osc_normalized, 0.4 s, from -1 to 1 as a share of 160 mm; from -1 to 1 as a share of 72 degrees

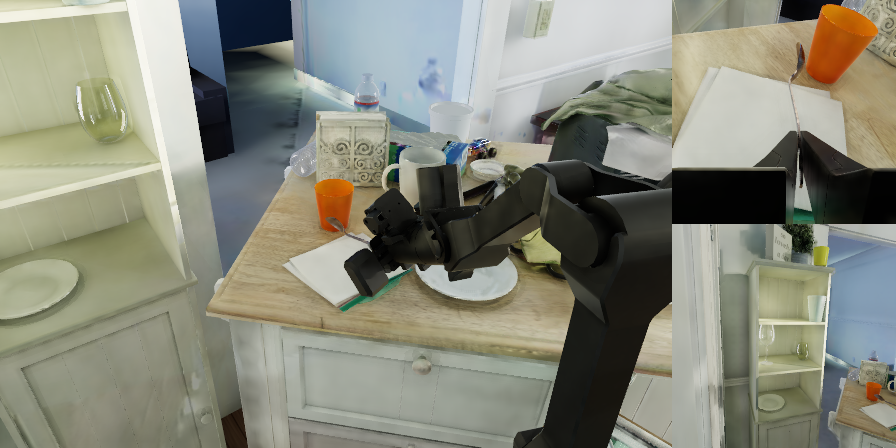R 411 -179 75, 85 -14 -50, -1 -97 25, 1. Camera -33 314 524, 63 -58 -52, -68 -74 0

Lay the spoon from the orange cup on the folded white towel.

[-0.003, -0.003, -0.129, 0.000, 0.000, 0.000, 1.00]
